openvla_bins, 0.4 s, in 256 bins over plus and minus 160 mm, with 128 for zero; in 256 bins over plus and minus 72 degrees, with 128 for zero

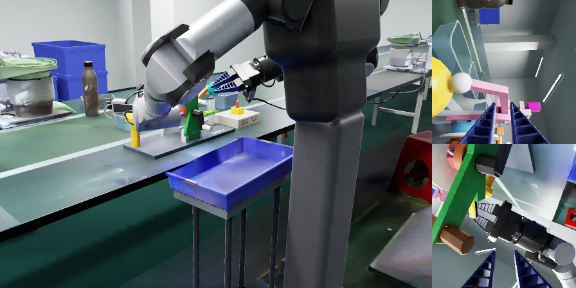R -4 -178 1304, -90 43 -9, 39 69 -61, 24. L -235 -160 1331, -31 -32 90, 1 -94 -33, 19. Camera 473, 1 -94 -33

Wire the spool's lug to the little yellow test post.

128 128 128 128 128 128 58 128 128 126 128 128 129 48
